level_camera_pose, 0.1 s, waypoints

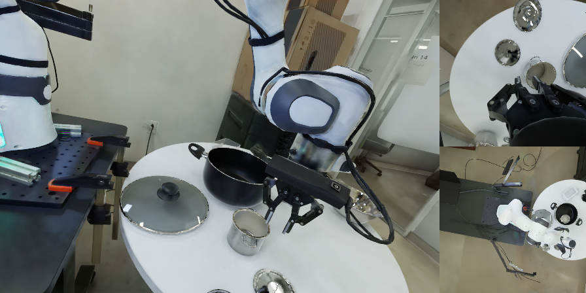R 226 303 392, -1 100 0, -85 -1 52, 37. Camera 411, 11 37 92, 96 -28 0
R557576348499600500415499552037

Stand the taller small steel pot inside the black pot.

R555575350500600500416500554037
